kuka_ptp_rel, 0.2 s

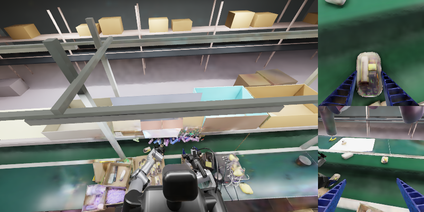R joints 10 -20 6 -135 -9 39 -82, 441 -214 236, 95 16 -26, 17 -99 1, 103. L joints -50 10 -35 -47 14 40 61, 570 45 8, 64 -18 -75, -27 -96 0, 51. Camera -73 49 1337, 70 -1 -71, -4 -100 -3

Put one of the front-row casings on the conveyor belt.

L: PTP_REL {A1 -1.11, A2 1.21, A3 -3.98, A4 0.25, A5 1.77, A6 -0.53, A7 -2.88}
L: GRIP(33.2)
